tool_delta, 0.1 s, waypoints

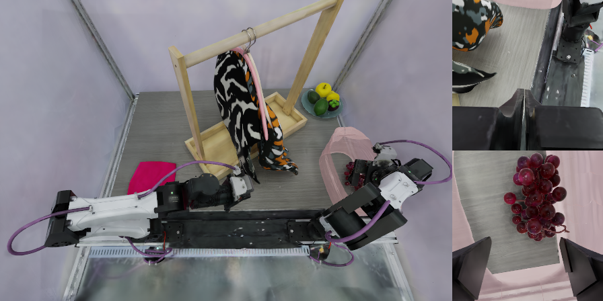R 520 753 294, 12 79 60, 99 -2 -16, 85. L 56 632 196, 90 36 22, 24 0 -97, 0. Camera 852, -2 87 50, 100 2 0

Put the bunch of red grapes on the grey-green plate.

R485517551495505495501 L500500500500500500500
